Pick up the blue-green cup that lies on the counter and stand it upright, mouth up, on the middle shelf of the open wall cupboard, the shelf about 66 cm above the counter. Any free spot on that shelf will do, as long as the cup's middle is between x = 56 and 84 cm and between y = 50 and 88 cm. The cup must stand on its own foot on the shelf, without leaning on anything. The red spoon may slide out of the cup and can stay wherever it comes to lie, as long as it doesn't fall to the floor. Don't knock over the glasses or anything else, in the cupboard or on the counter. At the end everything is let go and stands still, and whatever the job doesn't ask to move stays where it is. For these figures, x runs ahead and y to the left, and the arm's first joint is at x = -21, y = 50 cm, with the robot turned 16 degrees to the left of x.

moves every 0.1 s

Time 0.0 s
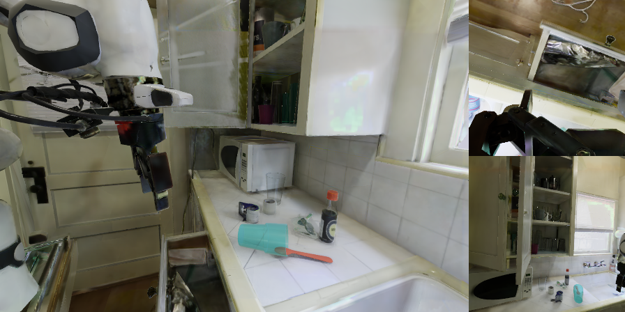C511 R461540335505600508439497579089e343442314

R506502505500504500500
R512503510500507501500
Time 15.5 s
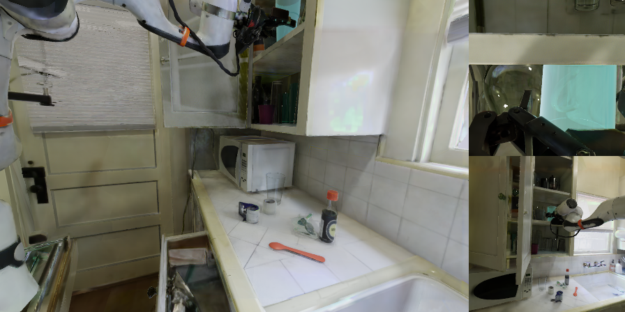C511 R549420441594512530469500595089e405444353

R481500494
R462498487
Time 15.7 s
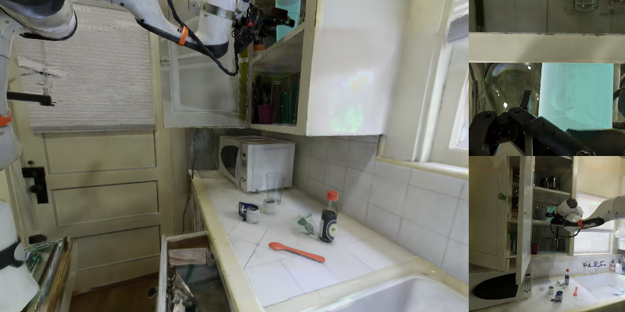C511 R547420441594513531469500595089e403443352

R447497481
R439497476
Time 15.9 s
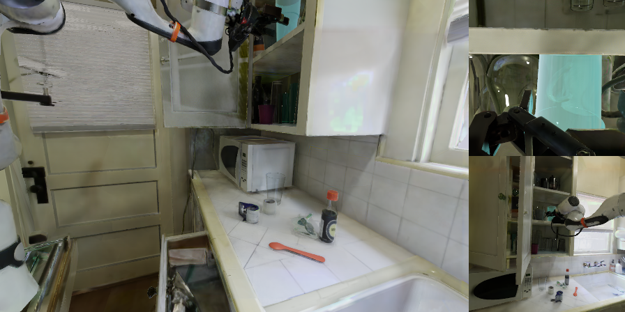C511 R541418440594513531469500595089e398440350

R437498473
R446502475
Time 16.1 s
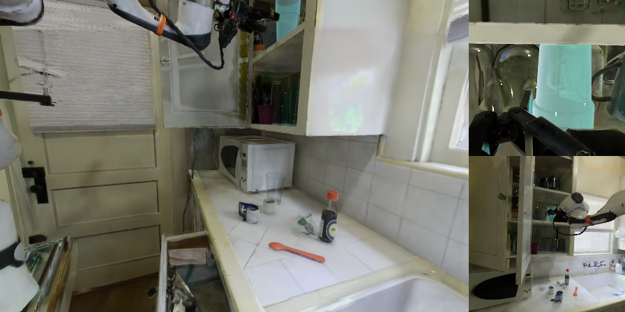C511 R533416437594513531469500595089e390437346

R455505478
R471507485
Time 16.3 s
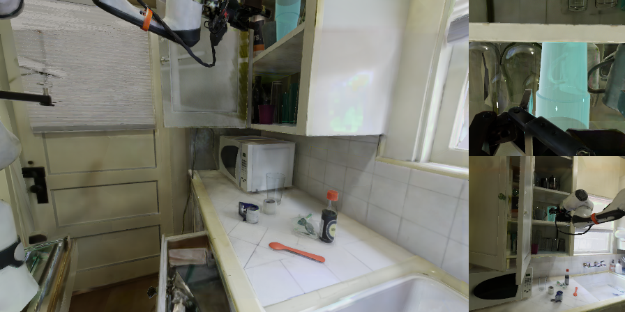C511 R526416434594513530469500595089e383436343

R484507490
R494506495
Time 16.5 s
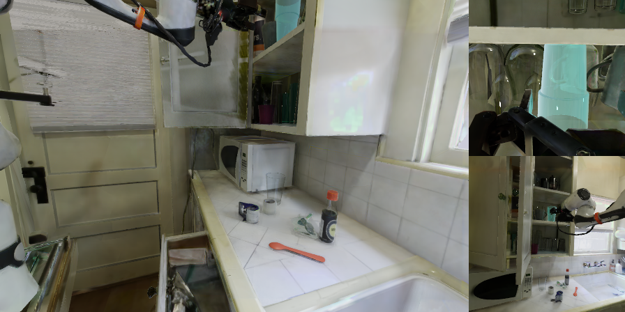C511 R523417433594514530470501595089e380435342

R499505498
R500503500
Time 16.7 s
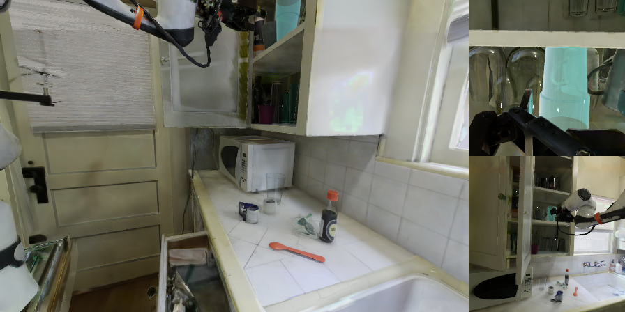C511 R523418432594514530470501595089e380435342

hold
hold
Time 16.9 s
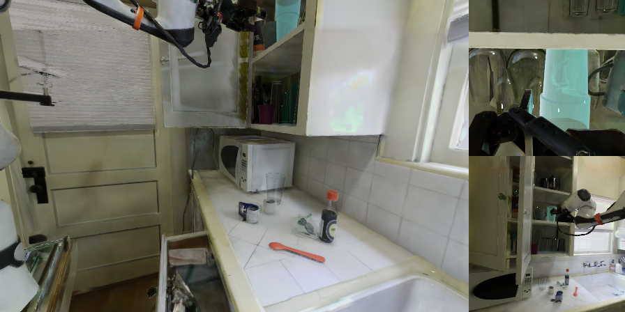C511 R523418432595514530470500595089e380435342

hold
hold
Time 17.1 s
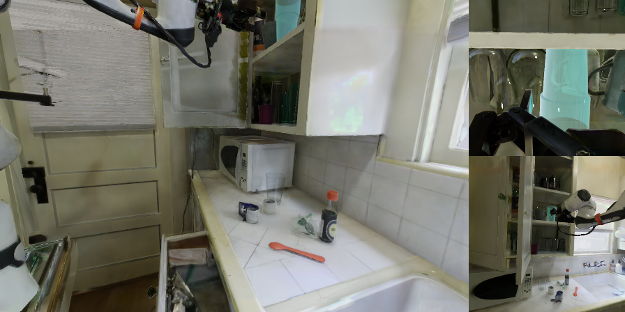C511 R523418432595513530470500595089e380435342

hold
hold
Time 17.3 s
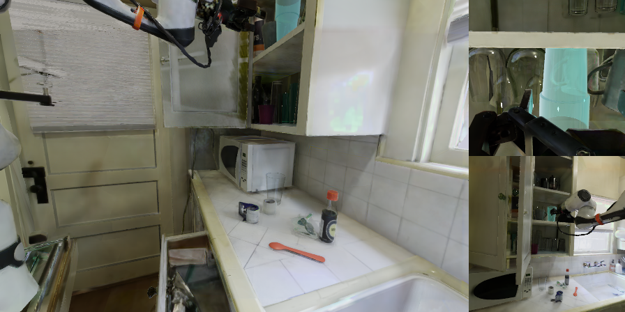C511 R523418432594513530470500595089e380435342

hold
hold
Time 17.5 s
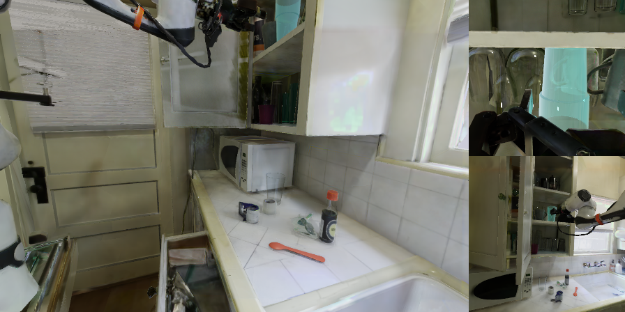C511 R523418432594513530470500595089e380435342

hold
hold
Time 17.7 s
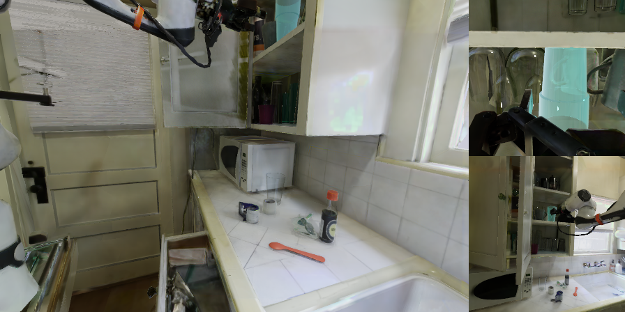C511 R523418432594513530469500595089e380435342

hold
hold
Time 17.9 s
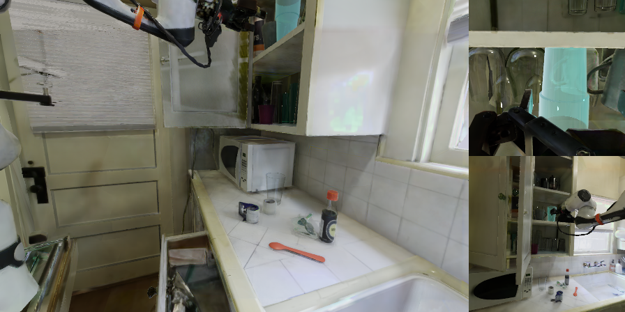C511 R523418432594513530469500595089e380435342

hold
hold
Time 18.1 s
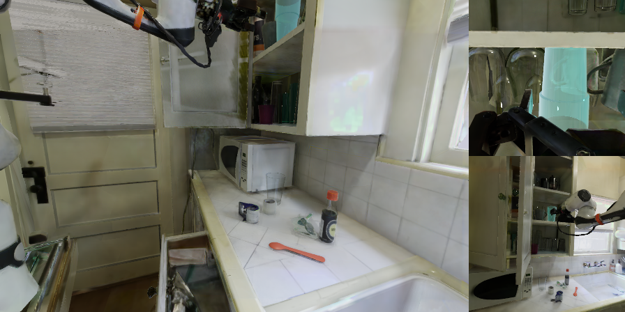C511 R523418432594513530469500595089e380435342

hold
hold
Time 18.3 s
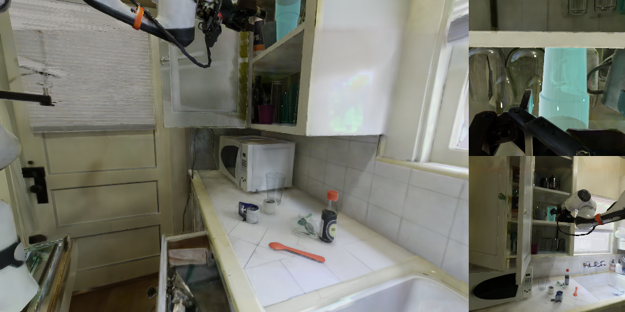C511 R523418432594513530469500595089e380435342

hold
hold
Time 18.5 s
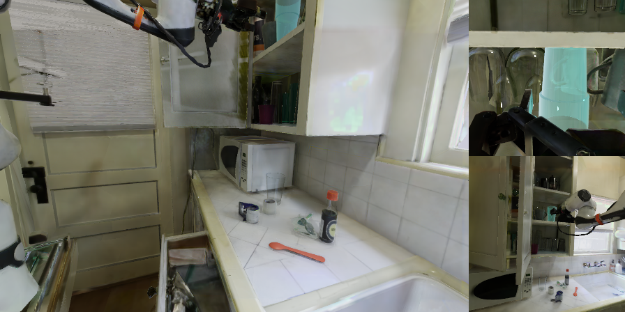C511 R523418432594513530469500595089e380435342

done
